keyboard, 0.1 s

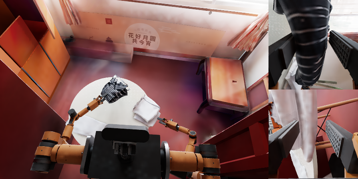R 250 1398 517, -70 49 52, 40 87 -28, 45. L -240 1267 703, 72 7 69, 5 -100 5, 49. Camera 1421, 1 85 52, 100 -1 0

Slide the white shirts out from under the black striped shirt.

R> a2 f5 s2 i4 e2 j4 z17 L> x43
